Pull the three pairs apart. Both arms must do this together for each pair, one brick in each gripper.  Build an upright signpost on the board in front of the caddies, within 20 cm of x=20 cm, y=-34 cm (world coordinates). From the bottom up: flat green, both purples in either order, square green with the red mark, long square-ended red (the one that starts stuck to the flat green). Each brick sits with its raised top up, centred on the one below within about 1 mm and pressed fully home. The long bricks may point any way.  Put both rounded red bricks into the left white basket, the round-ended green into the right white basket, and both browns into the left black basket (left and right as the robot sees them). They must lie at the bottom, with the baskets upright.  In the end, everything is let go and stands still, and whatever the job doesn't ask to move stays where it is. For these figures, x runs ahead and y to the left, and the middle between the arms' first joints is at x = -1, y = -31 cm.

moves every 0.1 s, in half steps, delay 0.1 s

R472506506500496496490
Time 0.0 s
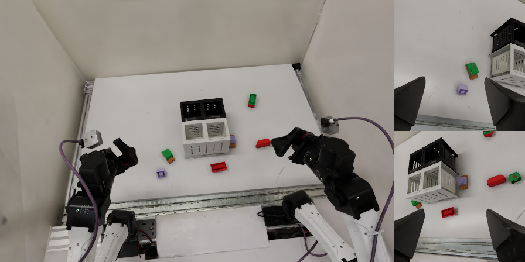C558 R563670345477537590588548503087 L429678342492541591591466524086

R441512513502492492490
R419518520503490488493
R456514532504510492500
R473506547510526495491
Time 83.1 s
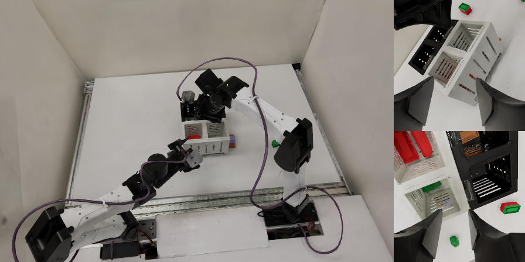C558 R510695388473591533522473594037 L490691355566514573558552437062

R563482558519542521508 L518456531515486481500
R565476560523544521508 L511446517515492481500
R553478551521538519506 L508440508515494481500
R559480557521542521500 L508450506513496483500
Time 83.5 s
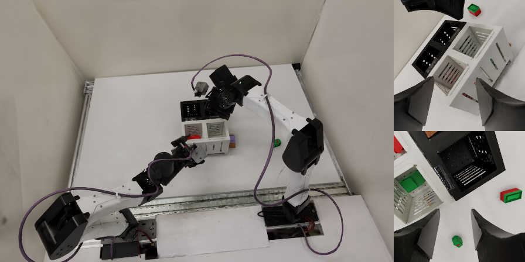C558 R520695395474588541540471587044 L491691359562510577563552442062

R561486561523546521500 L506458504511496487500
R549490551519540519500 L506462504509498488500
R555498555519542519508 L506470502507498490500
R555502561523544521508 L504478502504498494500
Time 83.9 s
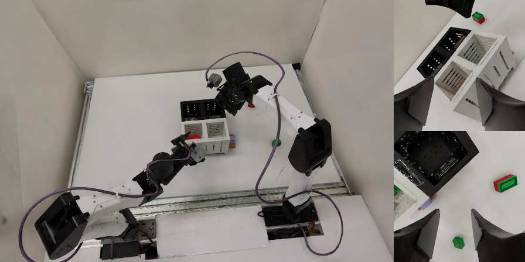C558 R529696402477584549557471577045 L492687360562505578566551445062

R545502551521538519506 L502490500
R551504557521542519500
R553502563525546521500 L500506500
R541498554523540519500 L500506500
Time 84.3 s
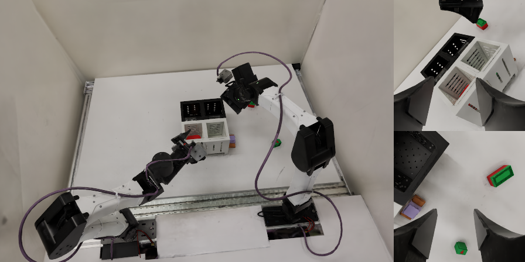C558 R536700408480581556571472565051 L492685360561501579567551447062

R549508557523544519508 L500506500
R551510563525548521508 L500506500
R539506554523540517506 L500506500
R545516559521544519500 L500506500
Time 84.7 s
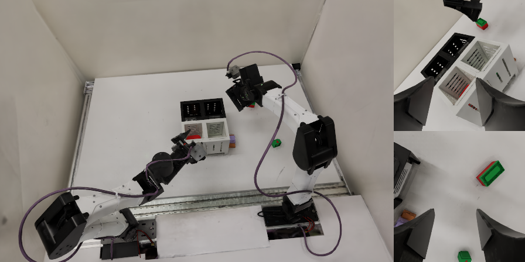C558 R543703414485576564583474550059 L492685360561501579568551447062

R546522565521548519500 L500506500
R552536573521556523500 L500506500
R558554575519560523500 L500504500
R558560575519562523500 L500504500
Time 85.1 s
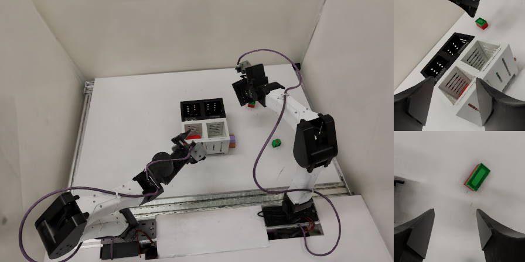C558 R549705422492570571593479531059 L492685360561502579567551447062

R552556573521562523500
R537536556519548517500
R533528552519544517500
R531522548519542515500
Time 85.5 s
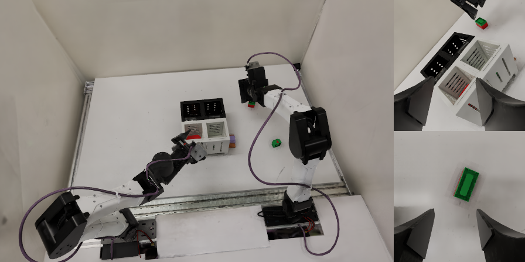C558 R555713430503567575599486508059 L492685360561502579567551447062

R531522550519542515500
R528518542515536511500
R524512539515532511500
R520500539517530511500
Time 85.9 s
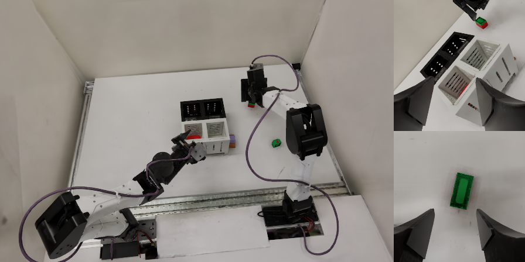C558 R558719434510565575599491494059 L492685360561502579567551446062

R518494541520528509500
R520498539518526509500
R520502535516526507500
R520504533514526507500
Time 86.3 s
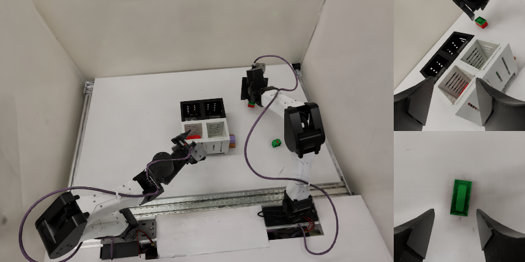C558 R558720437514563576599495486059 L492685360561502579567551446062

R520502533514526507500
R518500529514522505500
R517496525512518503500
R517496519512514503500
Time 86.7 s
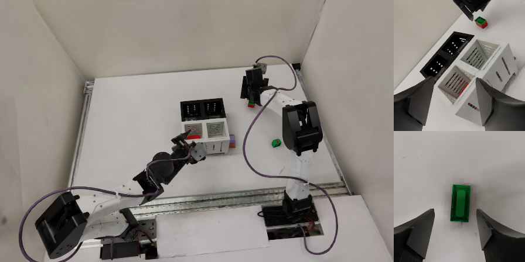C558 R559721439517563576598497480059 L492685360561502579567551446062

R515492519512512501500
R513494517510512501500
R513496515510512501500
R511496513508510500500
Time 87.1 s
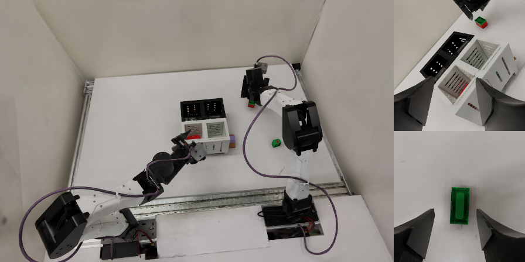C558 R560721440519561577597498478059 L492685360561502579567551446062

R507498510506506500500
R506498506
hold
hold
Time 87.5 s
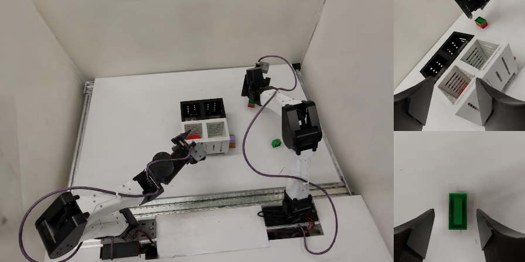C558 R561720442522559578597499474059 L492685360561502579567551446062

hold
R498504498
R498504498
R498504498
R498504498
R498504498
R498502498
R498502498
R500510498
R500518498
R502526498
R504532496498500500500
R504536494
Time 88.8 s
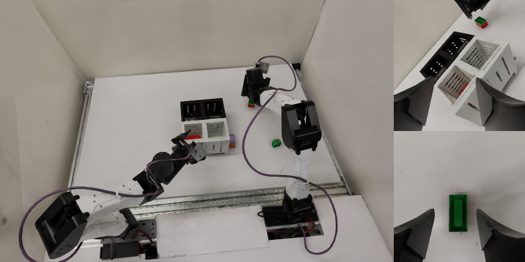C558 R561721442522558578596500474059 L492685360561502579567551446062

R504540492
R504538494
R504534494
R502528494
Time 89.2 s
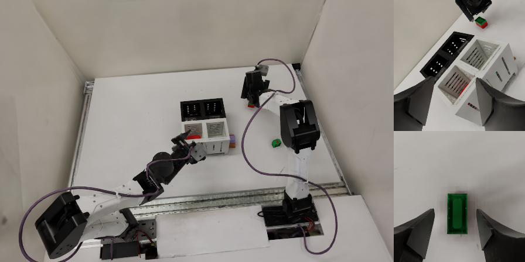C558 R562725442522559578596499473059 L492685360561502579567551446062

R502528494
R502528494
R502528494
R502524492
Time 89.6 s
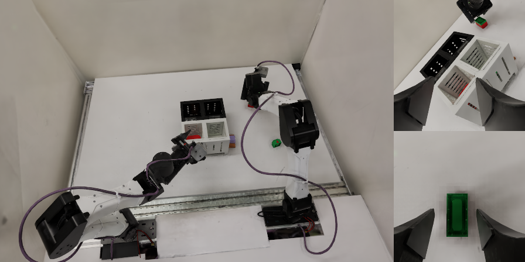C558 R562728442522559578596499473059 L492685360561502579567551446062

R502520492
R502514492
R502512492
R502514492
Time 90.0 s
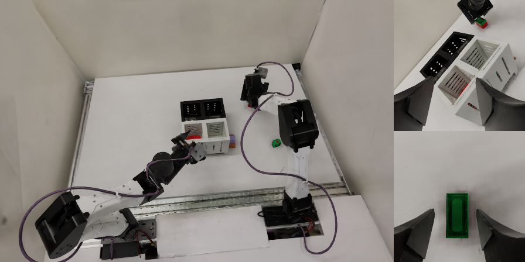C558 R562729443522558578596499473059 L492685360561502579567551446062

R502514492
R502512492
R502506496
hold
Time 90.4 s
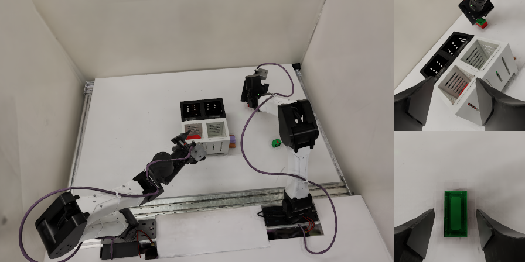C558 R562730442522559578596499473059 L492685360561502579567551446062

hold
hold
hold
R498500500500500500461
R498500500500500500461
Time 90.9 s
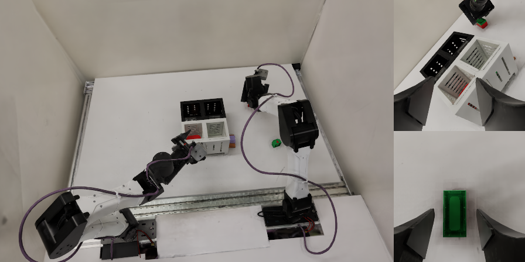C558 R562730442522559578596499473054 L492685360561502579567551446062

R498500500500500500471
R498500500500500500490
R498500500500500500490
R498500500500500500490
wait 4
R500476498
R498452496
R477426473487500511490
R457398450477498523490
